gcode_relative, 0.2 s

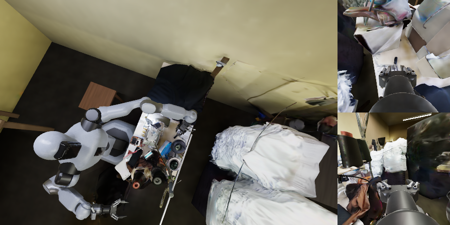R 413 -331 242, 92 26 -29, 26 -97 -2, 90. L 575 327 32, -14 -47 -87, -96 29 0, 41. Camera 532 215 1549, -7 17 -98, 94 35 0

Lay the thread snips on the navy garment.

T2 G91 G1 X-1.0 Y-4.6 Z-1.9 A0.0 B0.0 C0.0 S40.3
